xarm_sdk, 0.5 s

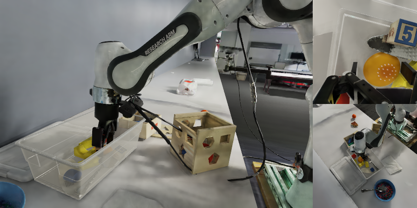R 660 87 12, 2 4 -100, -12 99 4, 79. Camera 365 607 357, 23 -93 -29, -96 -26 8
arm.set_servo_cartesian([659.9, 86.7, 12.5, 177.9, 1.6, -173.4])
arm.set_gripper_position(766)

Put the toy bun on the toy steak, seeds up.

arm.set_servo_cartesian([658.7, 87.1, 12.9, 177.6, 0.9, -173.4])
arm.set_gripper_position(380)
